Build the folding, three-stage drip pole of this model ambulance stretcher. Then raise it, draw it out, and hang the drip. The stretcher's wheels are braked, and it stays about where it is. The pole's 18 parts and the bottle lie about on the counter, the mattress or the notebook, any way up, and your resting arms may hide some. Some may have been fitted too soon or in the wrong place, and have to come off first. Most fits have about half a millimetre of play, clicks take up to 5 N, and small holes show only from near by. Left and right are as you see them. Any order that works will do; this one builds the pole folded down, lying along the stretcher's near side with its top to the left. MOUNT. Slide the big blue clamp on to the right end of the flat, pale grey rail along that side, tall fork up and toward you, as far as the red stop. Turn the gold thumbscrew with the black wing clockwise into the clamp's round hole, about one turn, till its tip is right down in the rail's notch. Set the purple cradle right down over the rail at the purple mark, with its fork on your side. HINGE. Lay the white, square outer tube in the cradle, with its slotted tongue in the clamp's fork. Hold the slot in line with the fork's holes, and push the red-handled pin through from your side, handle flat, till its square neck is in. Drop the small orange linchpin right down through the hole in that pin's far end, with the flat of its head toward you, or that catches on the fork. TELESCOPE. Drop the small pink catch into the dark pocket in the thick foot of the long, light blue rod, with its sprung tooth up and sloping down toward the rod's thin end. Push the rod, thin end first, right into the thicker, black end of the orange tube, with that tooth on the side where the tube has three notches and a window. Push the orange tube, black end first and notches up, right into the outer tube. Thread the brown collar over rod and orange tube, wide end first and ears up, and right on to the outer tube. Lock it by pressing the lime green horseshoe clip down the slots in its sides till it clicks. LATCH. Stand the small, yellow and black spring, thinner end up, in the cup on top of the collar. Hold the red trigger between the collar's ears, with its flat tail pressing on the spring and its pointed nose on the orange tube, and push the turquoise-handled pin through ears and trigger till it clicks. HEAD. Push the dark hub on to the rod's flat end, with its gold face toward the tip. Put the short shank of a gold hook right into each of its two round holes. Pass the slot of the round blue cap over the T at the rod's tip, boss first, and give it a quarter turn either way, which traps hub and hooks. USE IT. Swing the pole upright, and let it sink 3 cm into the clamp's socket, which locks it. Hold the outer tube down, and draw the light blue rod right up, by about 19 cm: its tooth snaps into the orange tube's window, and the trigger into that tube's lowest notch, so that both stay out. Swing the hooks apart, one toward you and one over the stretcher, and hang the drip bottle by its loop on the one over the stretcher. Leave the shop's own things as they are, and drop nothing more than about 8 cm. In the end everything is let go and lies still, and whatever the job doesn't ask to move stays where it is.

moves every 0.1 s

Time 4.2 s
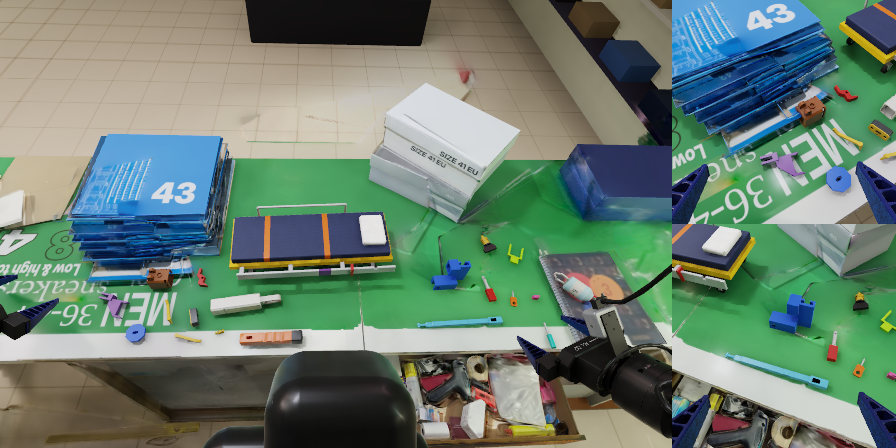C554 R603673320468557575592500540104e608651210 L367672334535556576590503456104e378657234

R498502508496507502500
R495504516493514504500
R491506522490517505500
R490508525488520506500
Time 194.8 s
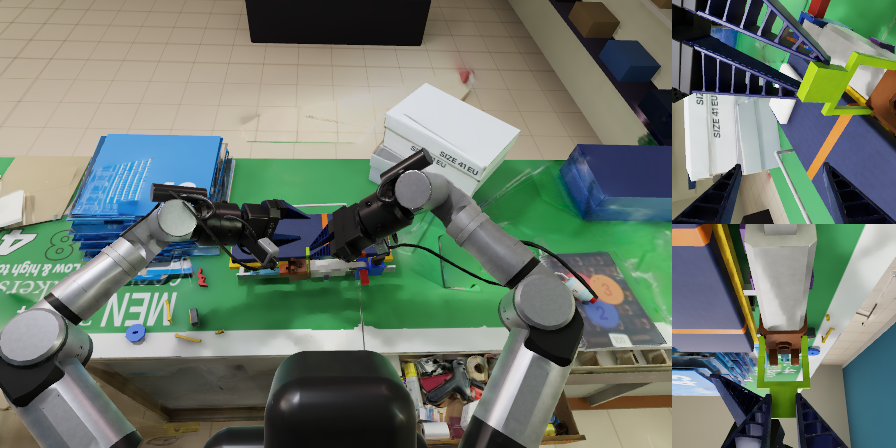C554 R494683362433574497509503400019e583639313 L491681378585546526464587466058e399649299

R500504500
R500503500
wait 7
R501500500
R501504500
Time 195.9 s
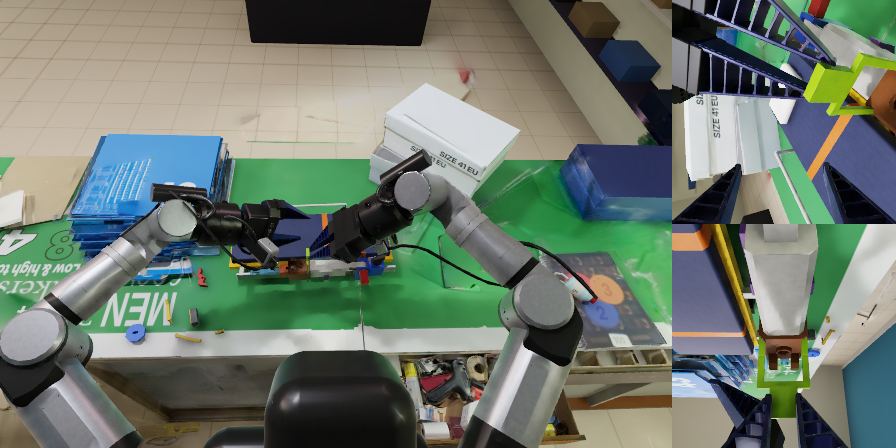C554 R494684362433574496509503400019e583639313 L491681378585546526464587466058e399649299

R501509500
R501511500
R501513501
R502516501
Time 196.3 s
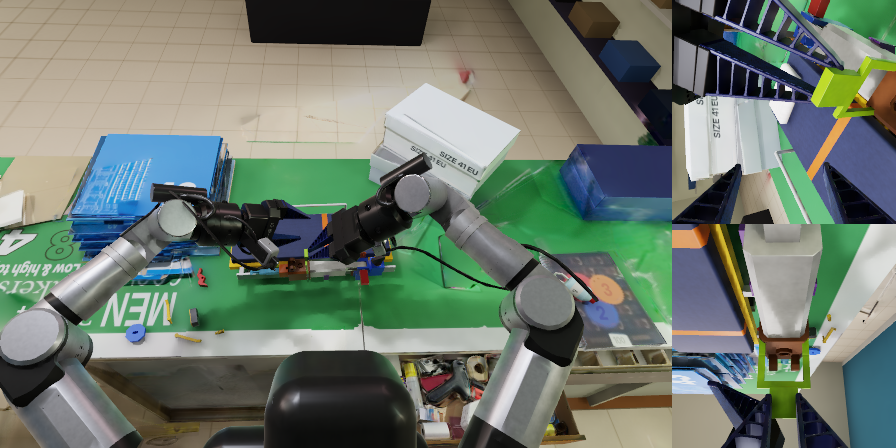C554 R493685362431573497509504400019e583640313 L491681378585546526464587466058e399649299

R503519500
R505522500
R506525499499500497490
R506524499499500496490
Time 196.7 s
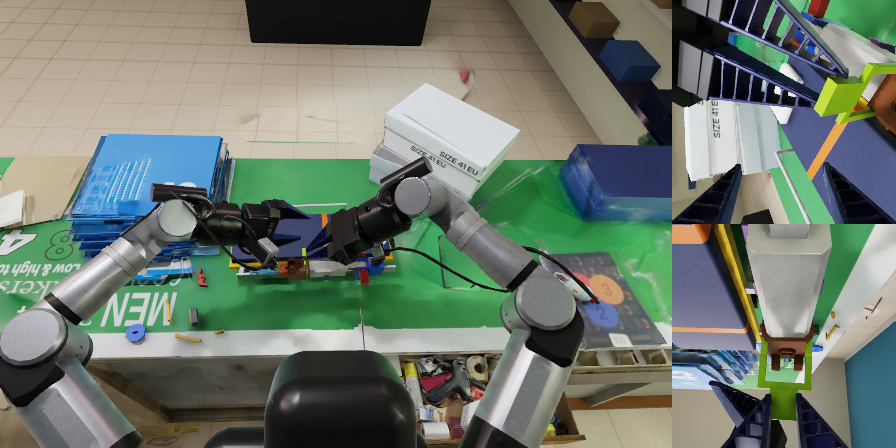C554 R492685363430571498508506400019e584641313 L491681378585546526464587466058e399649299

R506524499498499496490
R506523499498499496490
R507523499498500496490
R507523499499500495490
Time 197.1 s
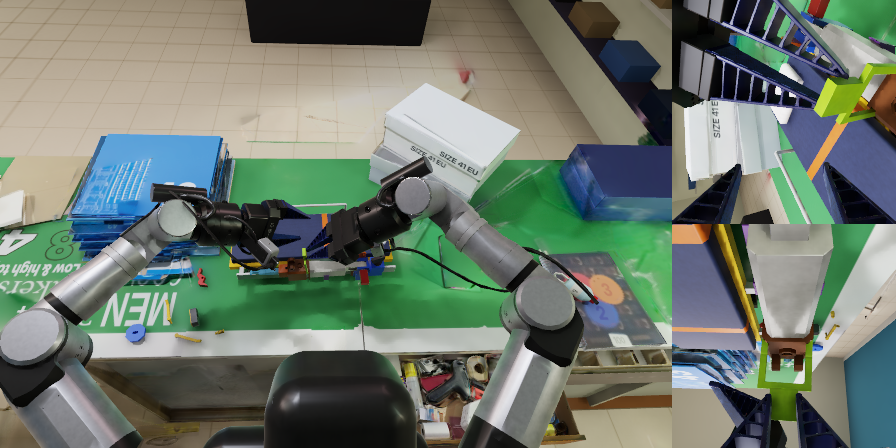C554 R492685363429571498509505401019e584641313 L491681378585546526464587466058e399649299

R506523499499500495490
R506523499498500495490
R507523499498499496490
R507523499499499496490
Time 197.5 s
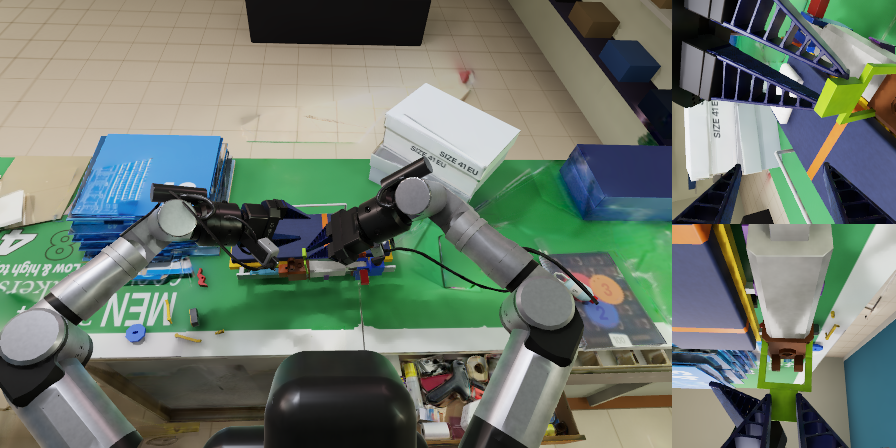C554 R492685363429571498509505401019e584641313 L491681378585546526464587466058e399649299

R507522499499500495490
R506522499498500495490
R507522499499500495490
R507522499499500495490
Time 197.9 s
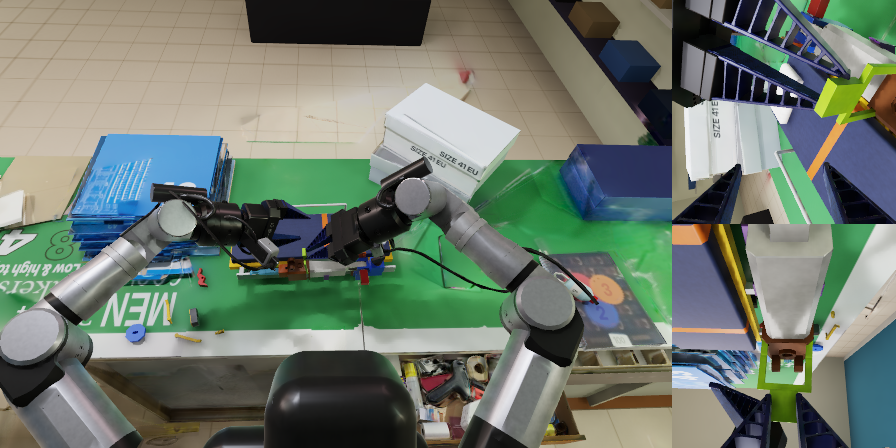C554 R492685363429571498508505400019e584641313 L491681378585546526464587466058e399649299

R507522499499500495490
R507522499498499495490
R500500500500500500490
hold
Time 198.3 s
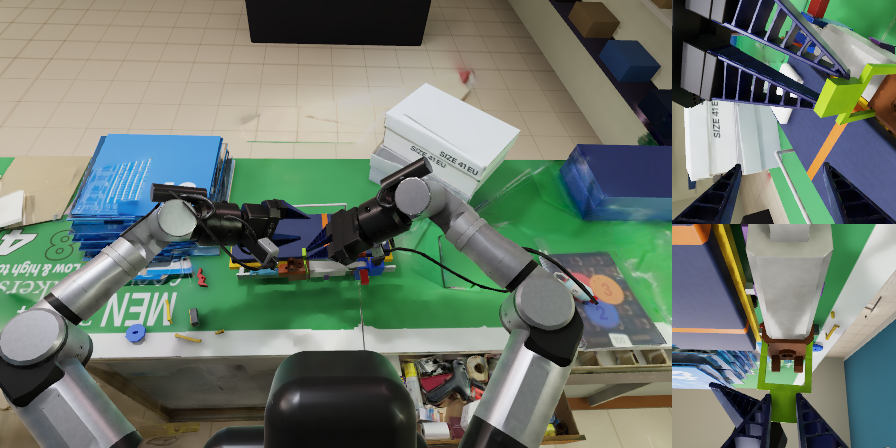C554 R492685363429571498508505401019e584641313 L491681378585546526464587466058e399649299

R501503500
R501504500
R501504500
R503503499500500502490
R504503499501500505490
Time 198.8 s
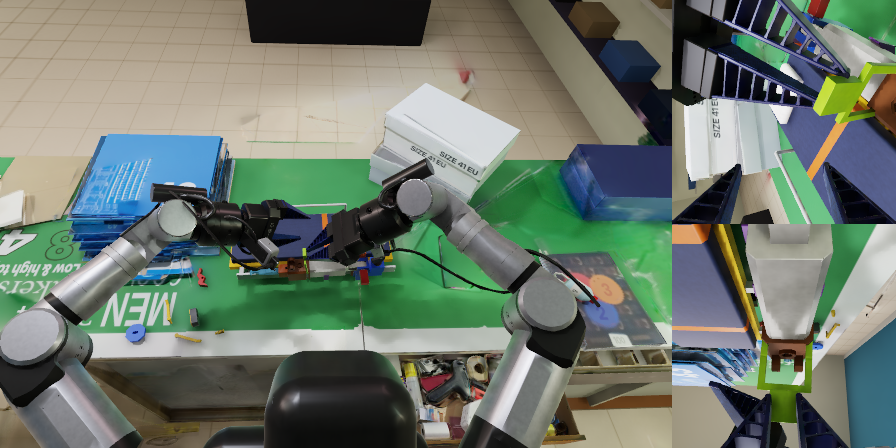C554 R492685363428569498508506401019e585642313 L491681378585546526464587466058e399649299

R505503499501499506490
R506503499500499506490
R504503500500500504490
R503503500
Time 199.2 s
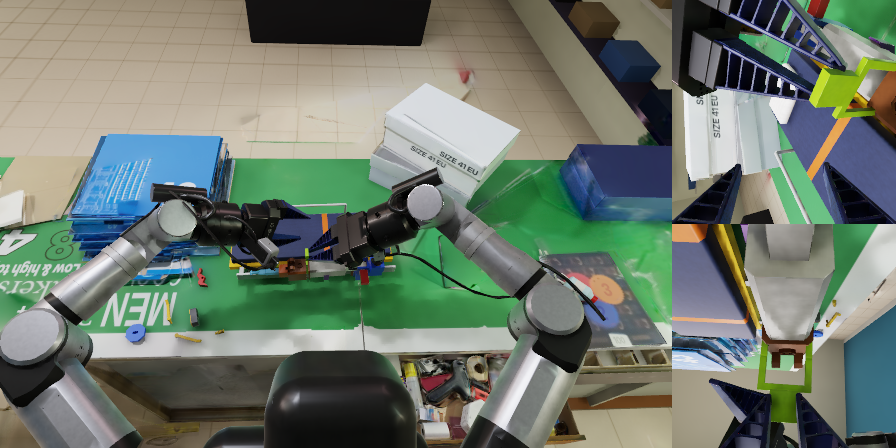C554 R493685362423563498509508401019e589645312 L491681378585546526464587466058e399649299

R502503500
R502503500
R502503500
R502502500
R502502500
R502503500
R502502500
R502502500
R502502500
R502502500
R502502500
R502502500
R502502500
R503502500
R504501500
R503501500
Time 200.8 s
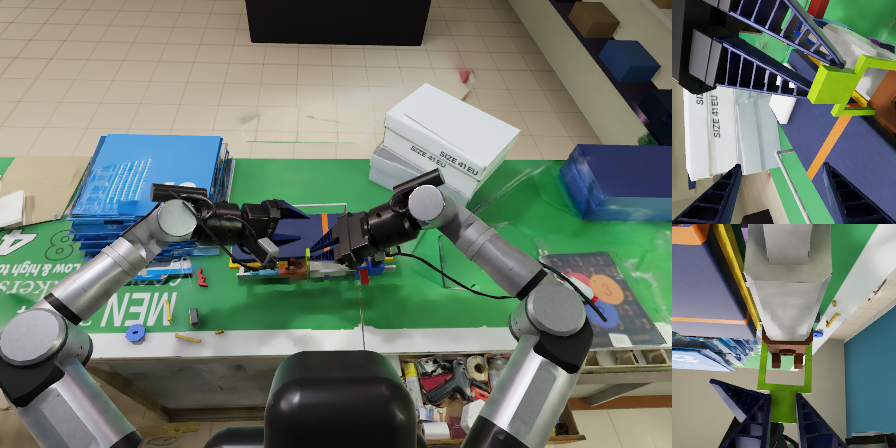C554 R493685362423563498509508401019e589645312 L491681378585546526464587466058e399650299

R502501500
R502501500
R502501500
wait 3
L494506493501503502495
L487512486502506504495
L482517480502508504478
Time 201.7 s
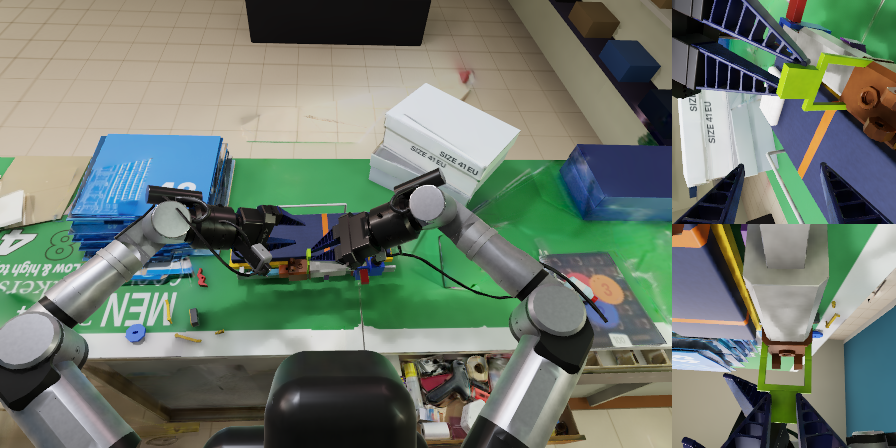C554 R494685362423563498509508401019e590645312 L488683376585548524460586469054e398650298

L481517478502508504481
L481519478501507504471
L482519477501507504480
L485519477501507504473
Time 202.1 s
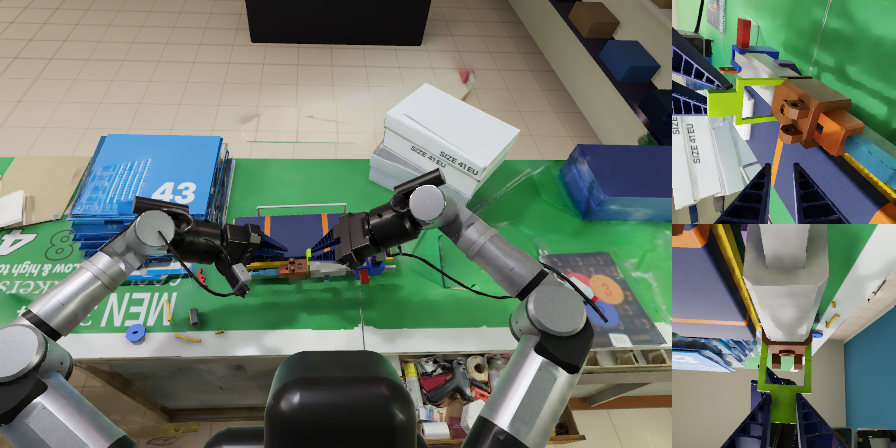C554 R494685362423563498509508401019e590645312 L479692366584553516451584478012e393652293

L489517478501507504483
L500513484501507503495
L507510489501506503500
L511505494501504502500
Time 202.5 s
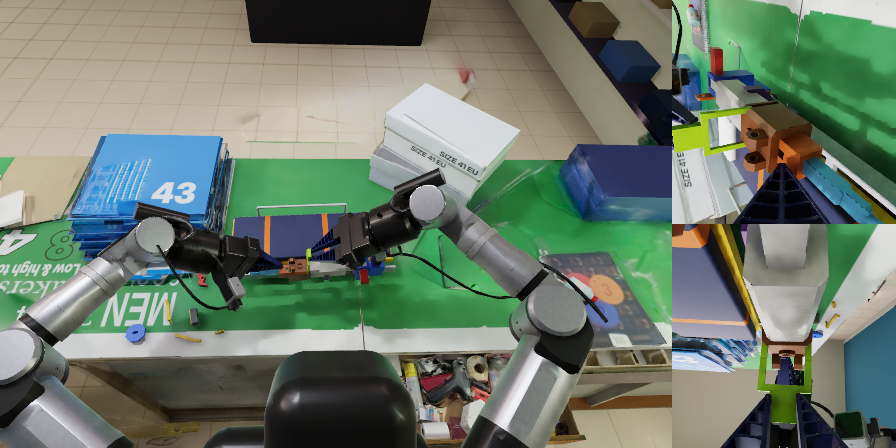C554 R494686362423563498509508401019e590645312 L478696361582556510446582483000e392652292

L511501498
L507501499
L503501499
L502501499
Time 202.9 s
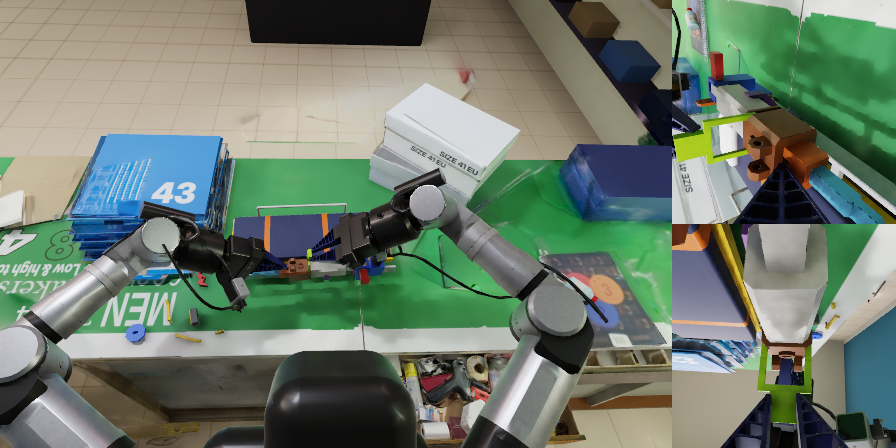C554 R494686362423564498509508401019e589645312 L480696361582557510445582484000e393652293

L502501498
L502501498
L502501499
L501501499
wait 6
R499500499501500496490 L502500499
R498500499502499493490 L502500499
R499500499502498495490 L502501499
R500501500 L502501499
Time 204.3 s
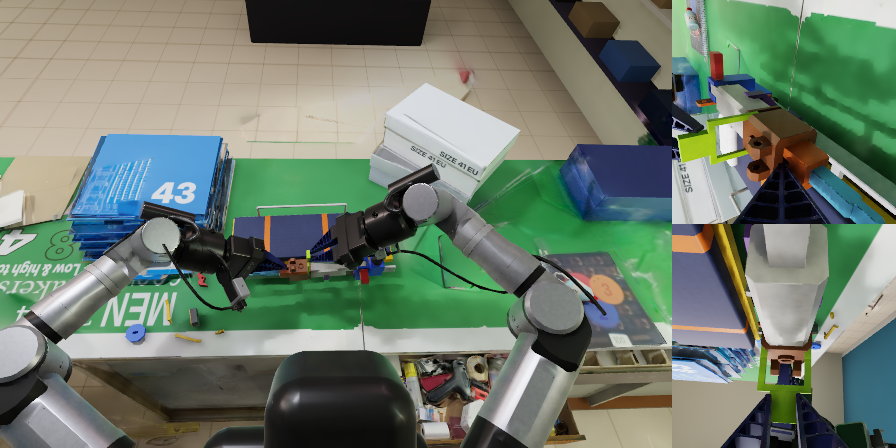C554 R494686362427568499510509401019e588643312 L480696361582557510445582484000e393652293

R500502500 L502500499
R500503500 L502500499
L502500499
L502501499
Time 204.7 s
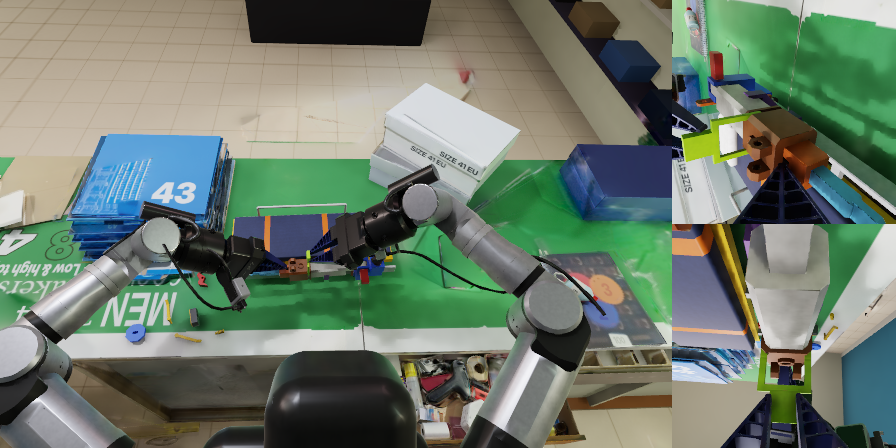C554 R494687362427568499510509401019e588643312 L480696361582557510445582484000e393652293

L502501499
L502500499
L502500499
L502501499
L502501499
L502500499
L502500499
L502501499
L502501499
L502500499
L502500499
R500502500 L502501499
R500504500 L502501499
R500505500 L502500499
R500505500 L502500499
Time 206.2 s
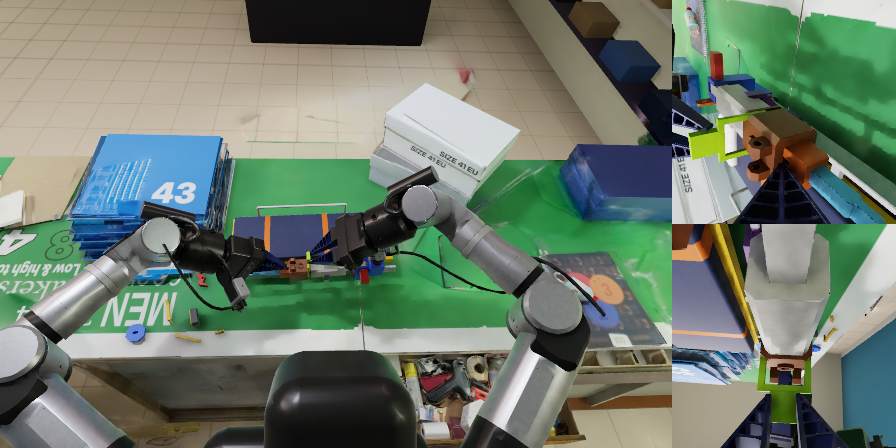C554 R494688362427568499511509401019e588644312 L480696361582557510445582484000e393652293

R500506500 L502500499
R500506500 L502500499
R500505500 L502501499
R500505500 L502501499
